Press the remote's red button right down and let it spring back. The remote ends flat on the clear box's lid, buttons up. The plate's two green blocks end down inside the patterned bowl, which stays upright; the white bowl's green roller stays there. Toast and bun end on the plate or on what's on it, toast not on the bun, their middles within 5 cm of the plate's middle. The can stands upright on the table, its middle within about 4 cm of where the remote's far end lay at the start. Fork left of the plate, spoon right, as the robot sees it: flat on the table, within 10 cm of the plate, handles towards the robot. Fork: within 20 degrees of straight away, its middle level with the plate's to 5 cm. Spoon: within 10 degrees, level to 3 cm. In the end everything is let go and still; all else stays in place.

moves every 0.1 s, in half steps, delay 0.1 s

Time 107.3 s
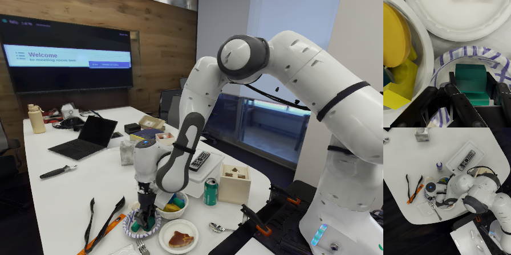C519 R462654392499600501464500407042e535500386

R497508497
hold
hold
hold
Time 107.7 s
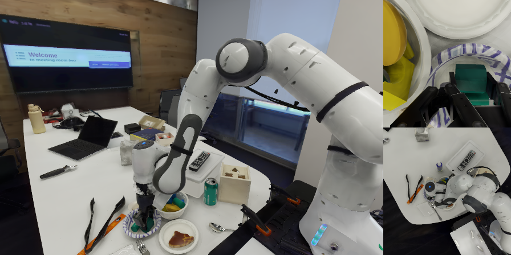C519 R460656392500600500465499406042e534502387

hold
hold
R502500498500502500514
R502500498500502500512
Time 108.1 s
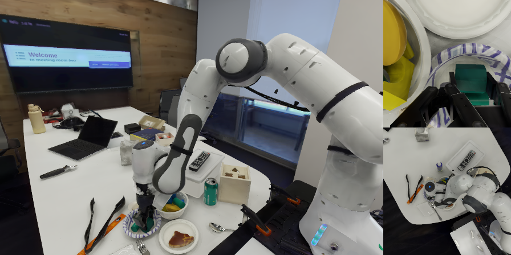C519 R460656392500600500465500406042e534502386

R502500498500500500512
R502500498500500500507
hold
R499496504
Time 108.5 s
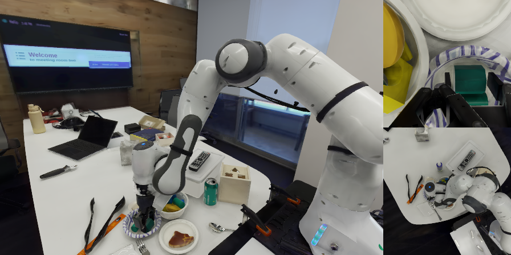C519 R461656391500600499465499406054e534502386

R499496504
R499496504
R499496504
R499496504
R502496502
R502496502
R502496502
R502496502
R502496502
R502496502
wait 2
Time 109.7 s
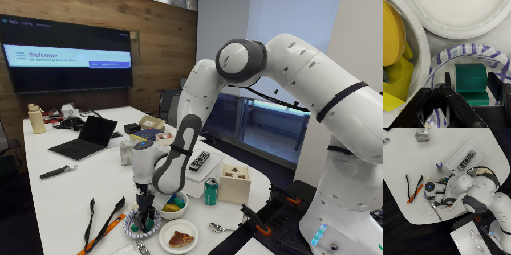C519 R460656392500600499464499407054e534502386

hold
R505500497
R505500497
R505500497
R505500497
R504500499
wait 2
R500466500
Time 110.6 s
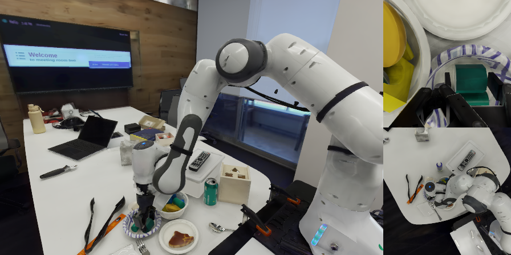C519 R461656392500600499464499407054e534502386

R500432500
R494398511500502500500
R492374519500504498500
R485406542499510496519
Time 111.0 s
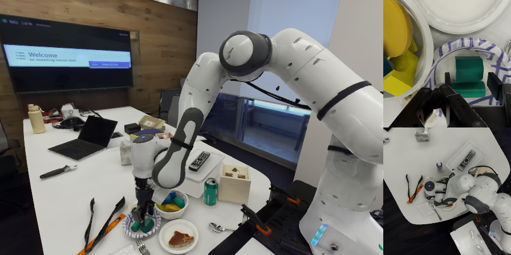C519 R459650393499600500464500407054e536498386

R479446561499514496519
R476486566497516497517
R465520570496516499523
R454538574496518499515
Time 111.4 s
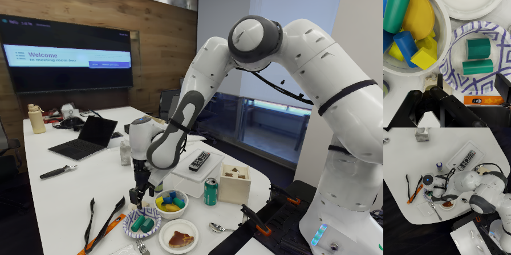C519 R457637402500600502457501410073e540491387

R445548574496518499514
R443564576496518499505
R444570570496518499500
R448572562496516499500
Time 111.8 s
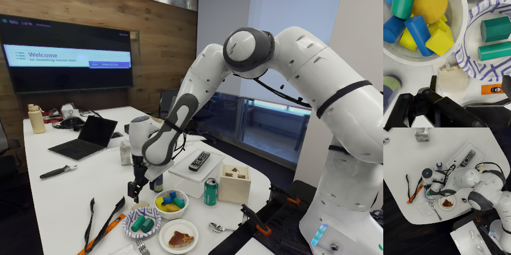C519 R453640412499600501449501414088e539497390

R454564552496512499500
R461562537497508497500
R470558524498506498500
R474554517
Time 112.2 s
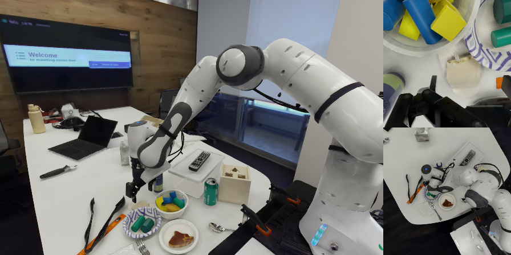C519 R449646419500600501444500417088e537506393

R479550512
R481544510
R481540510
R483538511
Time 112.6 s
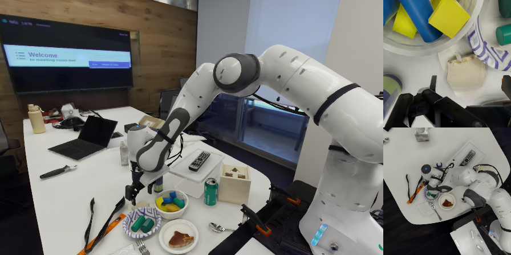C519 R448651420500600500443500418088e535511394

R483538511
R486536509
R486532509
R486526507
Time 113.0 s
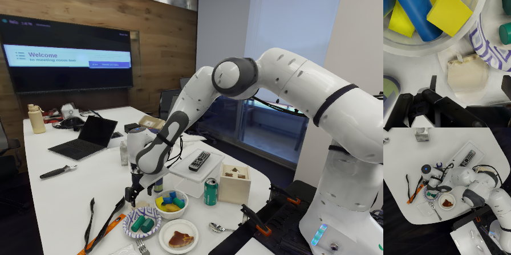C519 R448654420500600500442500418088e535513394

R488522508
R488520508
R491518506
R491520506
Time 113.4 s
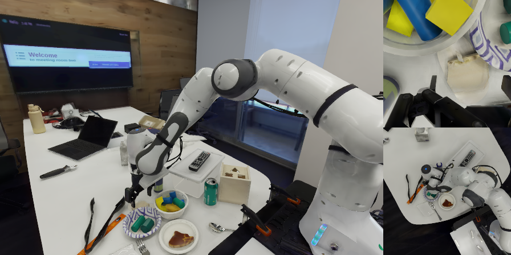C519 R447654421500600500442500418088e534514394

R489518506
R489512506
R491504506
R495498505
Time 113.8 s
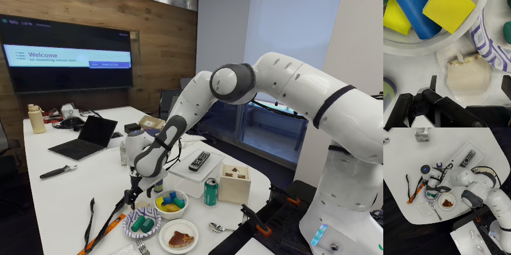C519 R446657421501600500443501418088e533517393

R499496504
R502494500
R502496498
R505498497
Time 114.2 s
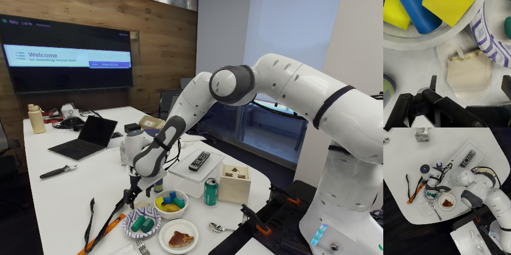C519 R445657422500600500443501418088e533518393

R505498497
R505498497
R505498497
R505498497
R505498497
R505498497
R505498497
R504496499
R502496498
R502496500
R502494500
R494504501500494502500
R487512503500488502500
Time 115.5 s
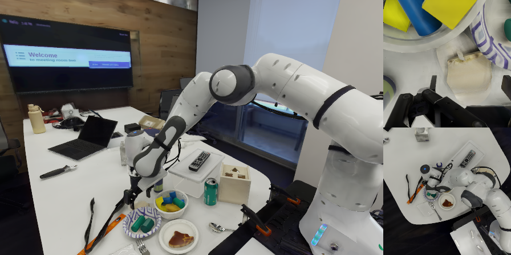C519 R446657421501600500443501418088e533518393

R483518504500484502500
R481522504500486502500
R481526504500490502500
R481532504500494502500
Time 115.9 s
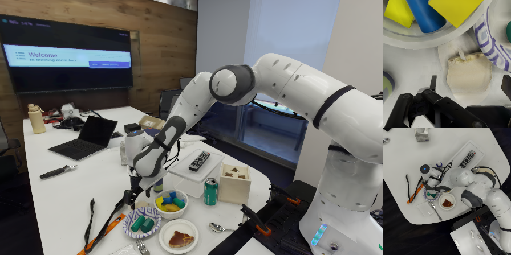C519 R446657421501600500448501415088e533518393

R481536504
R480538506
R478534506
R478528506
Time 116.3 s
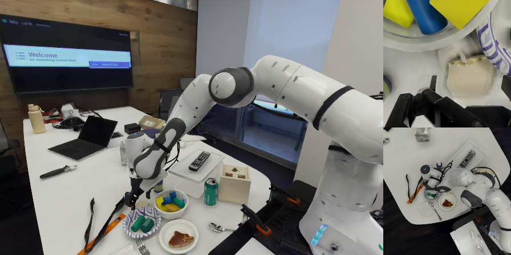C519 R446660421501600500449500414088e533520394

R476522505
R476518505
R478516506
R478516506
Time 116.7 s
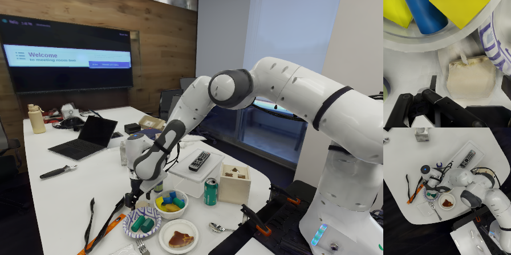C519 R446661421501600500449500414088e533521394

R480514506
R484510509
R488502510
R492498509
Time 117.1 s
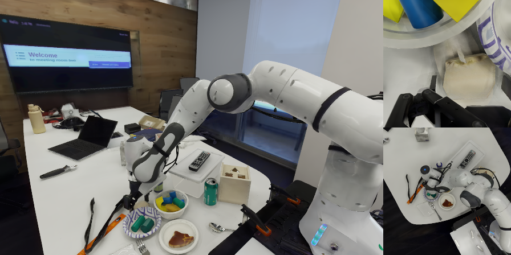C519 R444663421500600499449499414088e532524394

R497494505
R502494500
R504496499
R505498497
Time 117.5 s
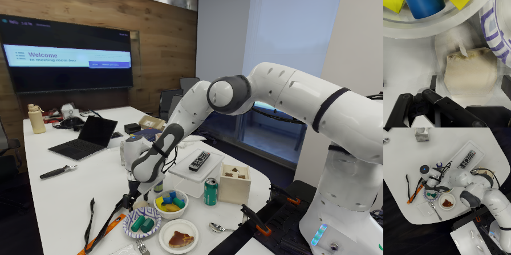C519 R443663422500600500450500414088e532525394

R505498497
R505498497
R505498497
R505498497
R505498497
R505498497
R505498497
R504496499
R502496498
R502494500
R502494500
R502496500
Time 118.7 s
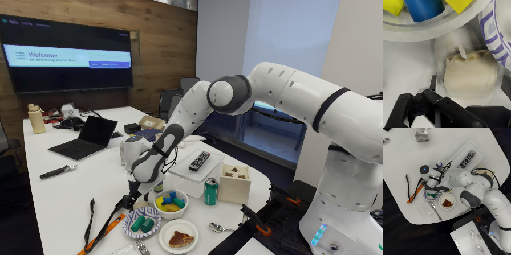C519 R443663422500600500450500413087e532525394

R502498502500500500460
R502500502500500500460
R500500502500500500460
R500500502500500500460
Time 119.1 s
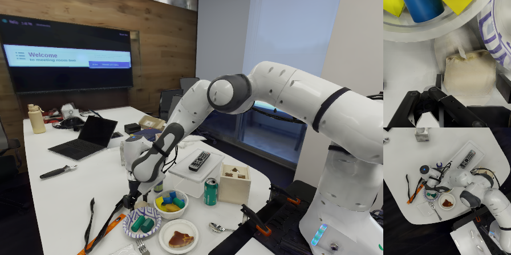C519 R443663422500600500450500413076e532525394

R500502502500500500460
R500502500500500500460
R500502500500500500460
hold
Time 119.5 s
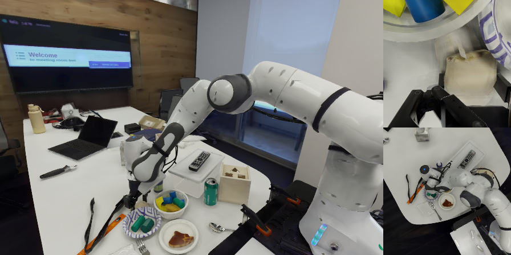C519 R444663422500600500450500414070e532525394

R499494514
R498486526
R499474535
R498462538
R497428526
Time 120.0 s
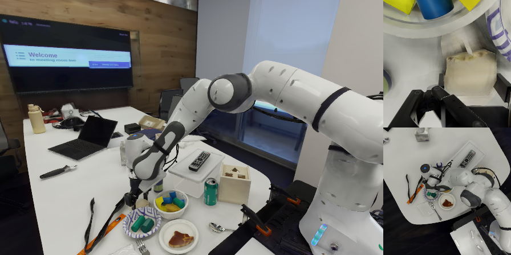C519 R444661425500600500448500414070e533523395

R495398513
R506372491
R522358474497496497490
R549390451497496497490
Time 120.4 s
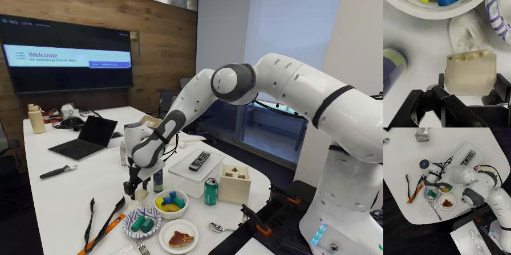C519 R442648428499600501448500414070e535515395

R573426436
R588460425
R589486421
R584496422
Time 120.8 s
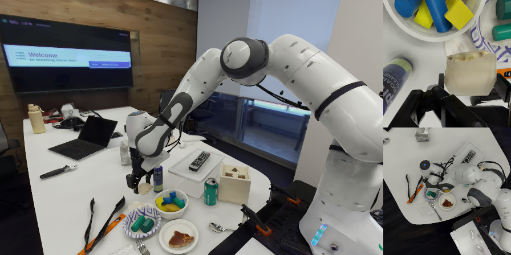C519 R450637421501600500450501414070e540500394

R581498425
R558494451
R555492454
R554492456
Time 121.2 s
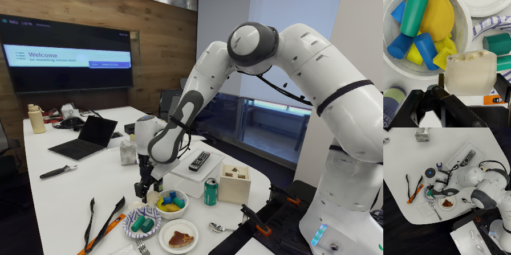C519 R461638409502600498450500413070e543492392

R562494450
R545494463
R547494461
R548492457505500503490
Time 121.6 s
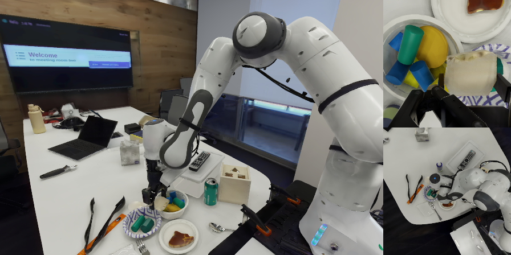C519 R470639401502600498450499414070e545487390

R554494448505500503490
R539492461505500505490
R539492459505500505490
R544494458505502505490
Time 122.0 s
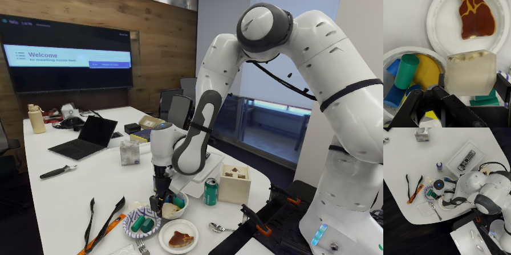C519 R478640394502600498450499413070e546484387

R551496452503502505490
R535494462
R529512467
R524528472505500505490
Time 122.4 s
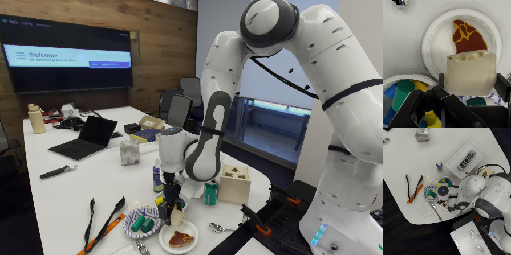C519 R488641385503600498450499414070e546480382

R514528483505500505490
R502544490503500505490
R488552497
R480560506503500507490
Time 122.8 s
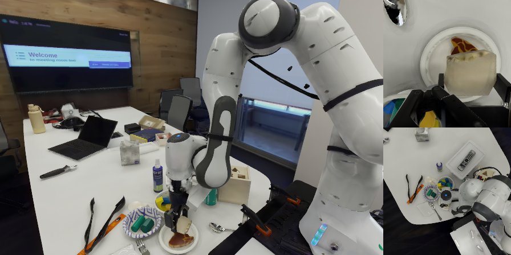C519 R493645381503600499450501414070e544481379

R478552510
R471550512
R466544513
R465542513
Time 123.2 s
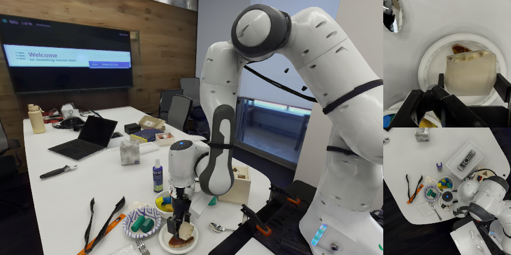C519 R495650381502600499449500414070e540485378

R465538513
R466538513
R466532513
R466532513
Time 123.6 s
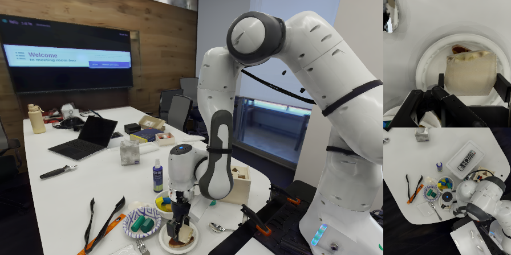C519 R495654381502600499449500414070e538488378

R466532513
R466530513
R468526514
R468522514
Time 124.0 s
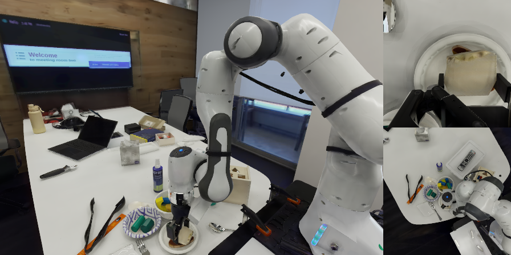C519 R494656381502600499449500414070e536490378

R468518514
R468516514
R468514514
R473514511
